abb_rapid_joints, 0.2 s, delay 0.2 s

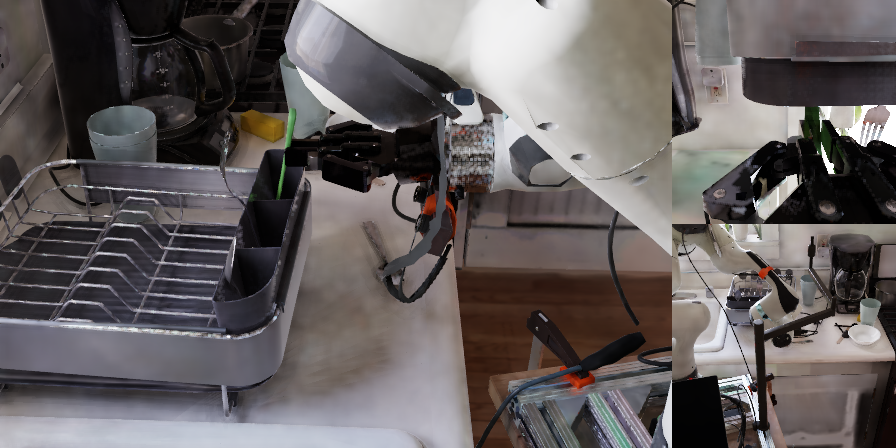R joints -2 49 -77 -154 137 60 -140, 439 284 184, 25 97 -3, -97 25 0, 16. Camera -437 420 669, 82 -17 -55, -20 -98 0
MoveAbsJ [-2.5,49.4,-76.5,-154.0,137.3,59.9,-140.0], vmax, fine, tool0;
g_MoveTo 16.1;

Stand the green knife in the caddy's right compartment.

MoveAbsJ [-4.1,49.9,-74.0,-154.4,139.4,59.8,-142.8], vmax, fine, tool0;
g_MoveTo 0.1;
